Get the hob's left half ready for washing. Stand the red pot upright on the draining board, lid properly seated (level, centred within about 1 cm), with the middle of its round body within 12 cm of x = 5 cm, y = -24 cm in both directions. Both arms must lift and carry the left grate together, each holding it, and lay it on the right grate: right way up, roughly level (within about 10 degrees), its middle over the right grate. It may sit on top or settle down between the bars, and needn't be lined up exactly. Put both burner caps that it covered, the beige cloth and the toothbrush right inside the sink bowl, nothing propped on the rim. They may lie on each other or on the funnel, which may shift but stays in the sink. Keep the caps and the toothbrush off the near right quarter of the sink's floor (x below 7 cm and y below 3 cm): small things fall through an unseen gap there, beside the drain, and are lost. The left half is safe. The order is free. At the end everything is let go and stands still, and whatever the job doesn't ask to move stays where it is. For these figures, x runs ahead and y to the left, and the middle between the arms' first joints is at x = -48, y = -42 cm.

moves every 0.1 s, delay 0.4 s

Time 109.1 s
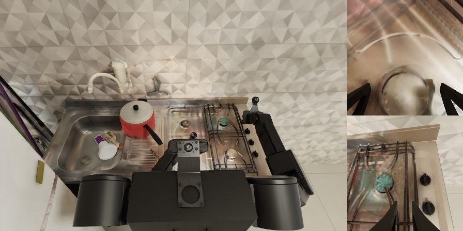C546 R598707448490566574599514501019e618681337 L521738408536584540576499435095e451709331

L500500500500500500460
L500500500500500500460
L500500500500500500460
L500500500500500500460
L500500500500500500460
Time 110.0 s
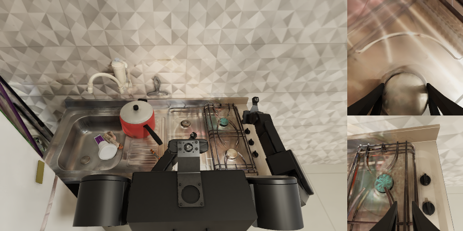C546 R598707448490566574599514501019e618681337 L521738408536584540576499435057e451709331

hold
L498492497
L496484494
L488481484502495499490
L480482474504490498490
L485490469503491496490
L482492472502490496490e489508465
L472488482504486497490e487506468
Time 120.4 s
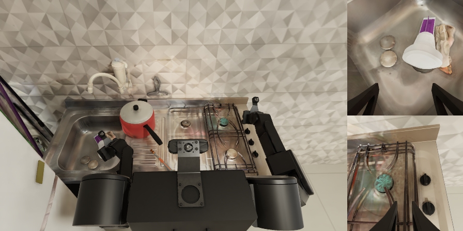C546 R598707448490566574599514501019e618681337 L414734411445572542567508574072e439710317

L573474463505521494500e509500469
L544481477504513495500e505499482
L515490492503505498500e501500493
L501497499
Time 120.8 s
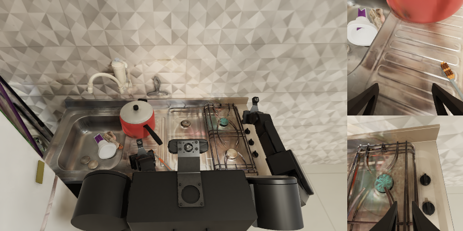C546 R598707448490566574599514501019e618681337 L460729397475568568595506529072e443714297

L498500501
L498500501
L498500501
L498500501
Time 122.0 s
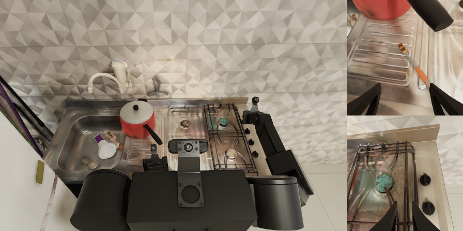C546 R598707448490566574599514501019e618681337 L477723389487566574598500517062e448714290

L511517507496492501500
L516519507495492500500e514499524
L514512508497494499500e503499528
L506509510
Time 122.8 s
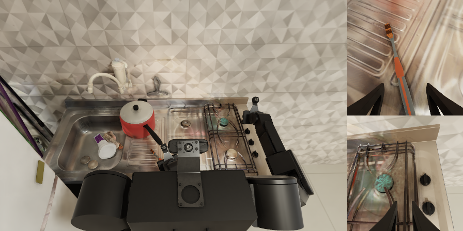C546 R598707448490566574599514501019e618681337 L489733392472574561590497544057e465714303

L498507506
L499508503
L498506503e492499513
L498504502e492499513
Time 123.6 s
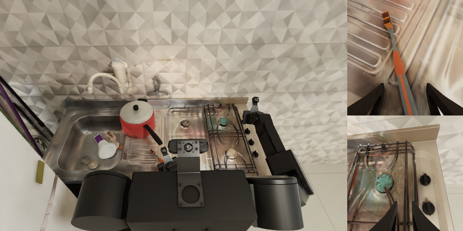C546 R598707448490566574599514501019e618681337 L488739392472574561590497544057e460714306

L499502503
L499502501
hold
hold
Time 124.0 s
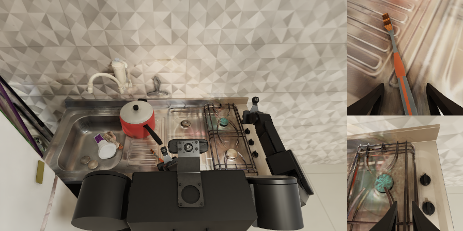C546 R598707448490566574599514501019e618681337 L488739392472574561590498544057e459714308

L499501500499500501460
L499501500499500501460
L500502501500500500460
L500501500500500500476
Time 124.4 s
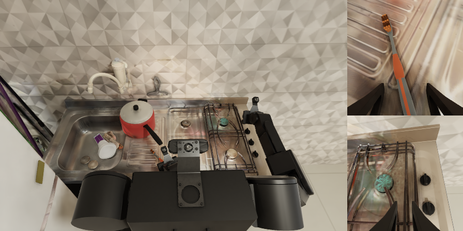C546 R598707448490566574599514501019e618681337 L488739393471574561590499544057e459714308

L501501499499500499489
L500501500499500500489
L500501500499500500489
hold
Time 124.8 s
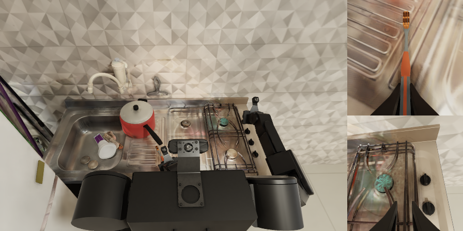C546 R598707448490566574599514501019e618681337 L488739393471574561590499544012e459714309

hold
hold
hold
L500493497
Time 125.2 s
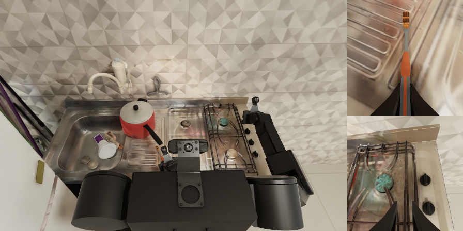C546 R598707448490566574599514501019e618681337 L488739393471574561590499544012e459714309

L501485495
L494470491503499500490
L486456488507499500490e485501492
L476450484508499499490e480501484
L469453481508499501490
L463456487507496499490
L456457497506494499490e493501482
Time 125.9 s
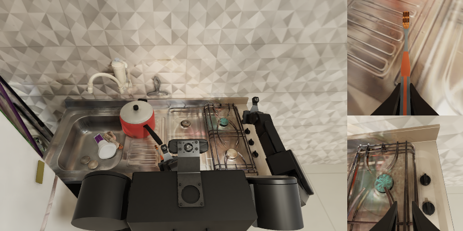C546 R598707448490566574599514501019e618681337 L487735392468574559590503544012e459714309

L456463507506493499490e501501489
L462474507504491497490
L469480509502493497490
L480483508502496498490e509501500
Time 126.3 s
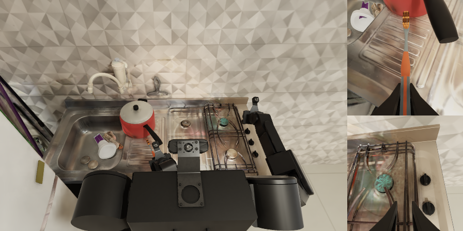C546 R598707448490566574599514501019e618681337 L475716387465568565589503545012e451714304

L478479513504496499490e513501504
L474484512502493496490
L469482518502492497490
L479483514503495499490
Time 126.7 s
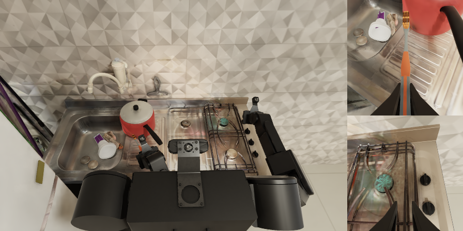C546 R598707448490566574599514501019e618681337 L461709391460566563586503552012e450714304

L477488514502495500490e507499511
L473494515499494499490e509499512
L468492519499491497490
L482490516501496498490
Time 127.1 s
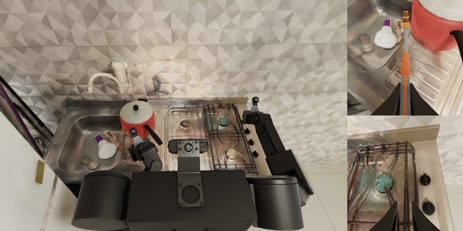C546 R598707448490566574599514501019e618681337 L454705396458567561582500557012e451714308

L480494514501496499490
L472499514499495499490e501497513
L462497519499493500490e500495519
L476494513501494498490
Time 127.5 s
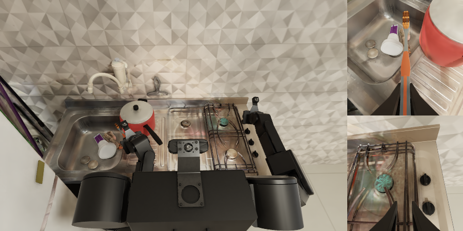C546 R598707448490566574599514501019e618681337 L443700403454567558578500562012e452713315

L479500511500496499490
L473506512498496499490
L462505515498494499490
L473499510500496500490e497497510
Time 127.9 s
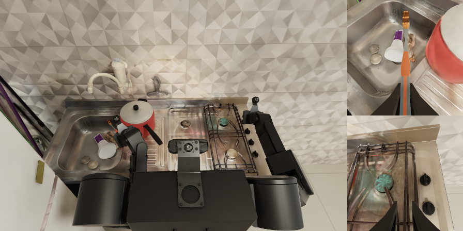C546 R598707448490566574599514501019e618681337 L433700410452568555575500566012e450712321

L475505506500497500490e499498504
L473513506499497498490
L467516509497497498490
L474506506499497500490
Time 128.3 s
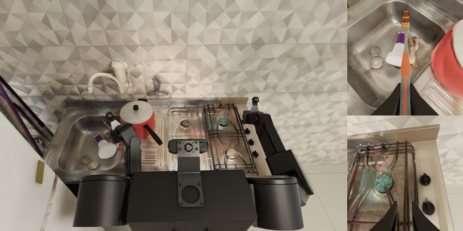C546 R598707448490566574599514501019e618681337 L424702415451571551572500569012e447710326

L474508502500497500490
L474516503500499499490
L465522501497498499490
L473513498498497500490e494499499
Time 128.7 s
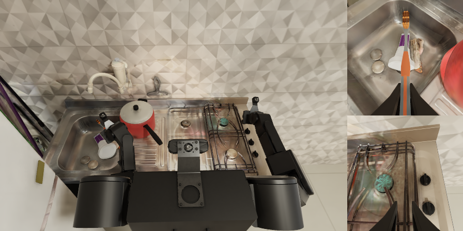C546 R598707448490566574599514501019e618681337 L415707418451573549571500570012e444709328

L478513498499498500490e497500498
L478517500500500499490
L474526498498500498490
L477517495
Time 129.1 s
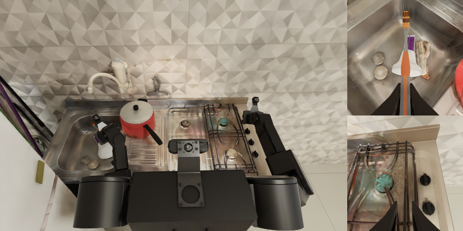C546 R598707448490566574599514501019e618681337 L406714420452574547571500571012e439708327

L476518493498499500490
L477523496499501499490
L469530492497499499490
L477521491497498500490
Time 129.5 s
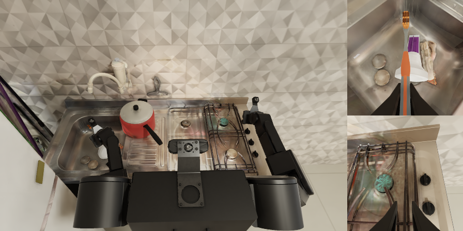C546 R598707448490566574599514501019e618681337 L399721421454575547572500570012e437708327

L481522492
L481526495499501500490
L474534492497500499490
L478522491497498500490
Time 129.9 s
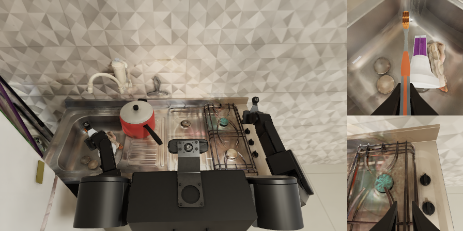C546 R598707448490566574599514501019e618681337 L391729421456576548573499569012e432707326

L482523493
L484527498501500500490
L479533496
L483520495
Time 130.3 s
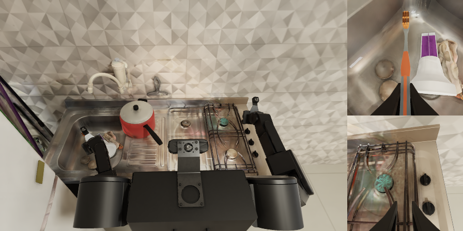C546 R598707448490566574599514501019e618681337 L384738421457577547574500568012e429706325

L487516498500499500490
L490515503
L489518499500499501490
L490516498
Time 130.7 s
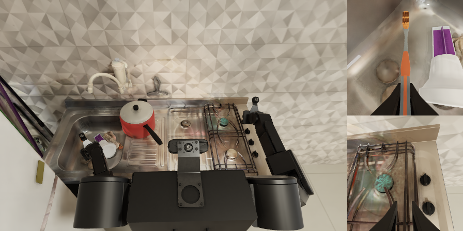C546 R598707448490566574599514501019e618681337 L379750420457577547574500567012e426705325

L491512499
L492506500501499500490
L493503501
L493503500501499501490
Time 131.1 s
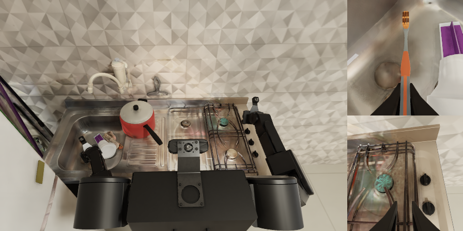C546 R598707448490566574599514501019e618681337 L377756421456576549575500567012e425704327

L494503501
L493503501502499501490
L493503501
L494502499
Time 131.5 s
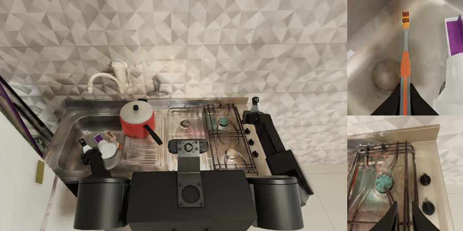C546 R598707448490566574599514501019e618681337 L376761421456576549575500566012e424703328

L494499500
L495495502
L494494502
L494494502
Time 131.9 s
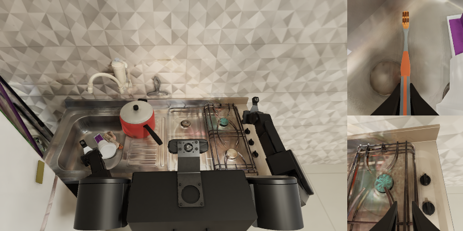C546 R598707448490566574599514501019e618681337 L375764421456575550575500566012e424702329

L494494501
L496495501
L498497501
hold
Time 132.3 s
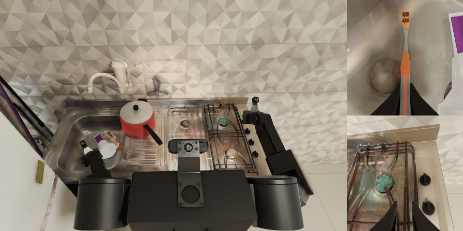C546 R598707448490566574599514501019e618681337 L375765421456575549575500566012e423702330

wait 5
L500499501500500500521
L500499501500500500521
L500499501500500500517
hold
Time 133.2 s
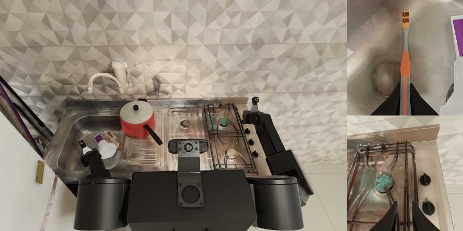C546 R598707448490566574599514501019e618681337 L374764421455575549574500567012e423702330

hold
hold
hold
L504493500501499501500
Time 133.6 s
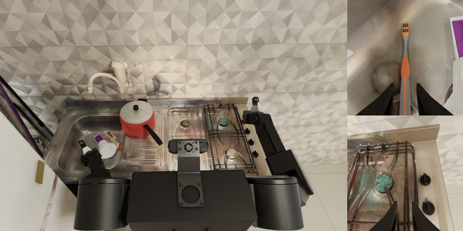C546 R598707448490566574599514501019e618681337 L374764421455575549574500567031e423702330

L507486500502498502500
L516473502504498504500
L527471498504497505500
L536468497505497505500
L536461499506497505500
L532457503507497506500
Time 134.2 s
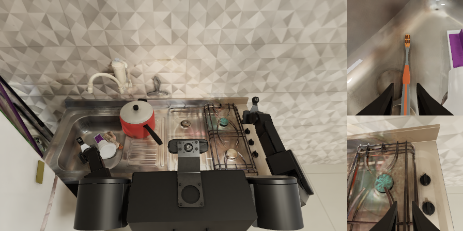C546 R598707448490566574599514501019e618681337 L372756422451572550572500570031e424703329

L530459503506497506500
L525474500504499503500
L521485499503500502500
L512498495
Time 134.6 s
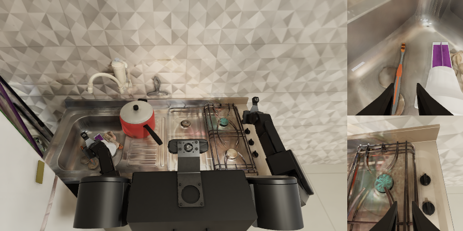C546 R598707448490566574599514501019e618681337 L381741422442564550566501575031e434707326

L510507495
L509511495
L508511495
L508511495
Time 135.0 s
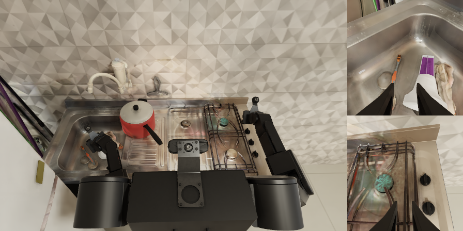C546 R598707448490566574599514501019e618681337 L387728424436557552563499578031e439708327

L508510495
L507508496
L503503498
hold
hold
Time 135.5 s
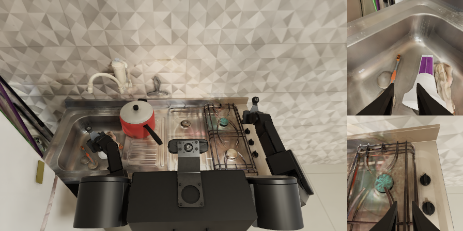C546 R598707448490566574599514501019e618681337 L388728423437557552563499578031e440709326

hold
hold
hold
hold
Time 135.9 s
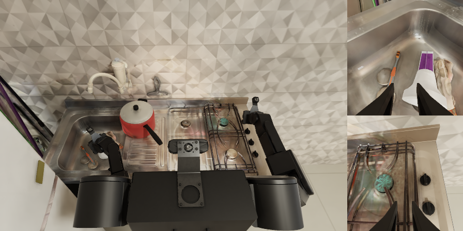C546 R598707448490566574599514501019e618681337 L389730423437558552563500577031e440709325

hold
hold
hold
hold
